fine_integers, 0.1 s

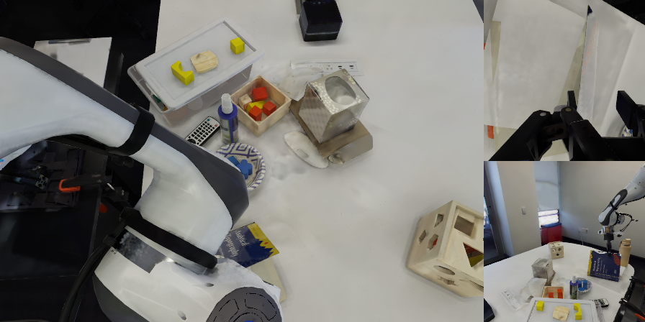R 413 -312 182, -24 27 -93, -31 89 33, 46. Camera 493 -391 783, 3 44 -90, 100 -8 -1
41297,-31238,18180,5226,-28702,-4572,4587

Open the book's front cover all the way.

40724,-26553,20112,4739,-30050,-2902,4527
